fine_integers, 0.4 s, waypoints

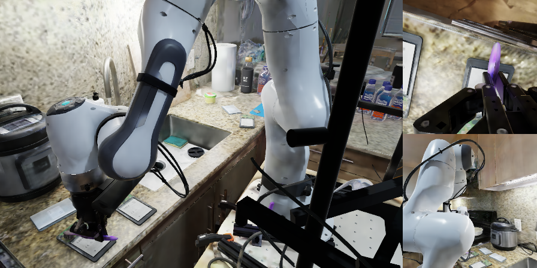R 346 355 55, 0 -1 -100, -19 98 -1, 12. Camera -89 639 577, 42 -78 -47, -88 -48 0
34648,35494,5507,-2928,31261,-130,1184

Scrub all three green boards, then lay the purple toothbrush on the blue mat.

35139,35773,4612,3144,31010,77,31
